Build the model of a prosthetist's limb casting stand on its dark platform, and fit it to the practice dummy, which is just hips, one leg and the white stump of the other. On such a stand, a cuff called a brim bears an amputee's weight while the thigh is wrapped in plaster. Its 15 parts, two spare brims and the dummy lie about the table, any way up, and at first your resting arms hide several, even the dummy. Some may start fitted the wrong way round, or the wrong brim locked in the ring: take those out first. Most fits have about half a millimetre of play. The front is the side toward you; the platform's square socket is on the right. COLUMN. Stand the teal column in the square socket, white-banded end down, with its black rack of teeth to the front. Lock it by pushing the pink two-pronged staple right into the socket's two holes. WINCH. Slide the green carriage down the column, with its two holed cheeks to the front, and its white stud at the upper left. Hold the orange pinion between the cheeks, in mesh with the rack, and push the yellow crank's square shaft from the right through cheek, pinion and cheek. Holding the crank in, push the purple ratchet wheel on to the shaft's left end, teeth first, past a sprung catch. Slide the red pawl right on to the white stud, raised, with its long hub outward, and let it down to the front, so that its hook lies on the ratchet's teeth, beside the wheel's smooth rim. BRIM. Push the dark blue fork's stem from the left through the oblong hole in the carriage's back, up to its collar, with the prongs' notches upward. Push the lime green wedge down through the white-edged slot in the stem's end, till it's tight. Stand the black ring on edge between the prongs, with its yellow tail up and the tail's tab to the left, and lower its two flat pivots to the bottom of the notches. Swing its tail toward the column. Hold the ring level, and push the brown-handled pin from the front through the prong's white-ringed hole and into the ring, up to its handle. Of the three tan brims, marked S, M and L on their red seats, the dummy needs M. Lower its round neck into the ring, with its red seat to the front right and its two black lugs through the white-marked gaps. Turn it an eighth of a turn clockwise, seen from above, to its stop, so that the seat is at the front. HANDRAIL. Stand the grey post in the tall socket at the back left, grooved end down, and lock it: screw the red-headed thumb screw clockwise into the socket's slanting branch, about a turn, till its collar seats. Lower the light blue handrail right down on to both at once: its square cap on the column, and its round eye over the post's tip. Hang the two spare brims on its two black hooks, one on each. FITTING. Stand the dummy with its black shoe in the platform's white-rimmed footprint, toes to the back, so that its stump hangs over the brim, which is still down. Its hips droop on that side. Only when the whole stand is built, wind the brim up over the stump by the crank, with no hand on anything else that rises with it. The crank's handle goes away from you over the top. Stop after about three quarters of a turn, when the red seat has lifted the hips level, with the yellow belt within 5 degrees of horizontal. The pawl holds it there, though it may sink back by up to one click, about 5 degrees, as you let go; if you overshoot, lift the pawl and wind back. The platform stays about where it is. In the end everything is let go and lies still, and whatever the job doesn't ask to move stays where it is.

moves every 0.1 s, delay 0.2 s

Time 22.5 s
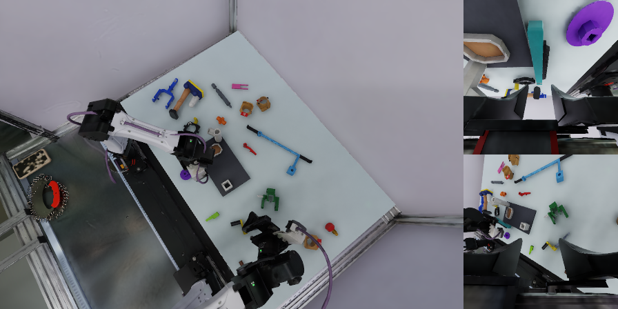C575 R529693251519560577573544448085 L455727323489597521414501450051

L499505502
L497511504501500500500
L494517507
L492522509502500501500
L493526509
L497528508
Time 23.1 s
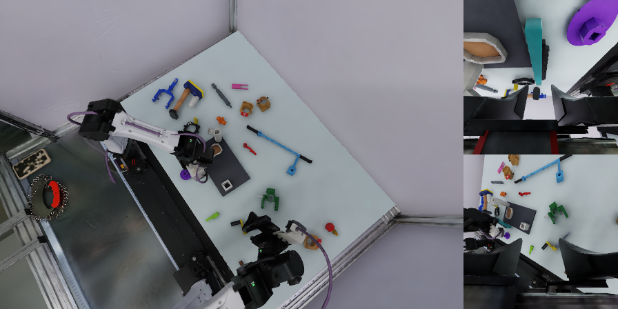C575 R529693251519560577573544448085 L454729325488597521414500449051

L499526505
L501523504
L502517502
L501512502
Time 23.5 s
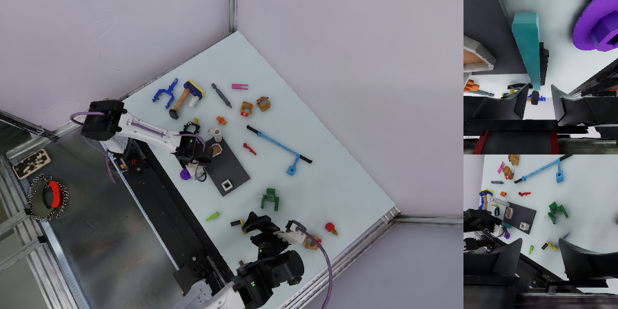C575 R529693251519560577573544448085 L452734327487597522414500449051

L499510502
L498508502
L497508502
L497507502
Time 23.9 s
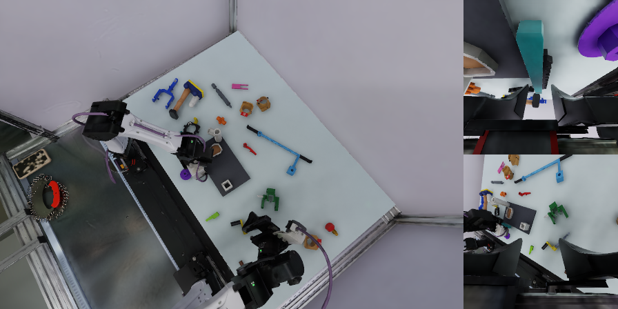C575 R529693251519560577573544448085 L453736327489597522414501449051

L496507502501500501460
L497506501501500501460
L498504500500500501460
L499503500500500501469
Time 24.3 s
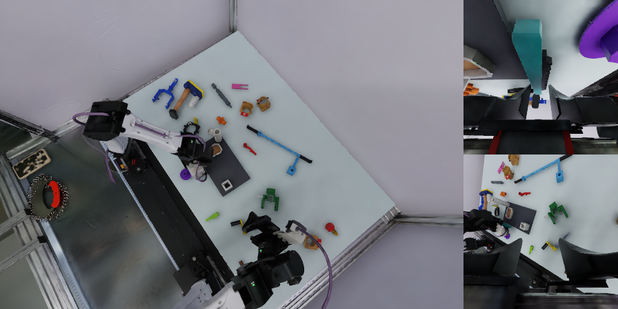C575 R529693251519560577573544448085 L453737327488597522414501450036

L499503500500500501469
L499503500500500501469
L499503500
L499503500
L499503500
L499503500
L499503500
L499503500
L499503500
L499503500
L495494501501500503490
L490484501501500505490
L490472499499499504490
L491460497498498503490
L508446483489494493490
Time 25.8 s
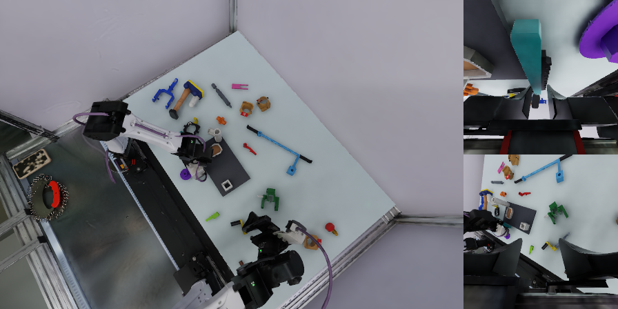C575 R529693251519560577573544448085 L452737327487597522414500450032

L527435470481489481490
L544438457472485472490
L552446448466483468490
L555455444461485468490
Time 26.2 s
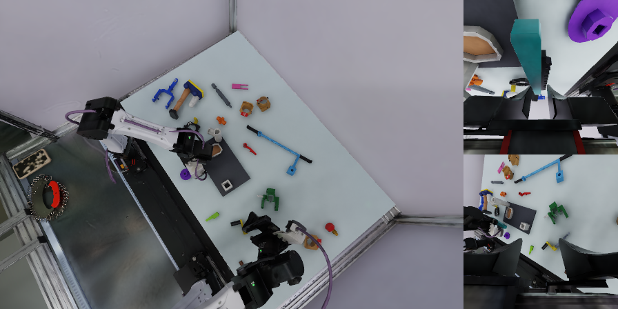C575 R529693251519560577573544448085 L455726324492598515415501447032

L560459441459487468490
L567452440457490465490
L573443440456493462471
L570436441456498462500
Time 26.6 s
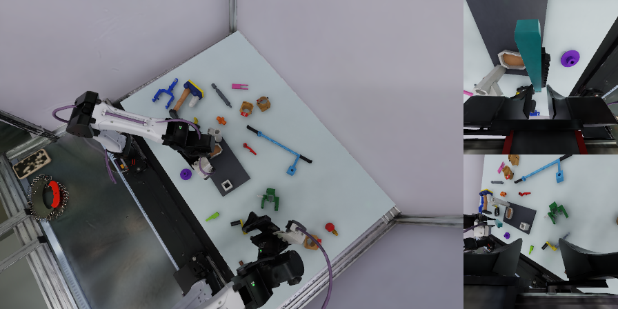C575 R529693251519560577573544448085 L467719313515598487425503434015

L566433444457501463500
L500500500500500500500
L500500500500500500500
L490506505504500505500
